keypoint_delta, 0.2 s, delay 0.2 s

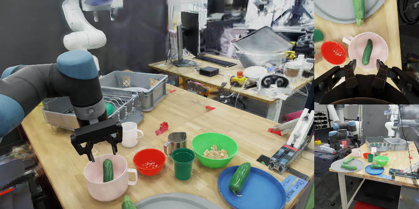R -178 387 508, -1 98 19, -92 7 -38, 54. Camera 521, -2 42 90, 100 5 0

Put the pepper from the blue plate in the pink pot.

R500496501501499501503501498
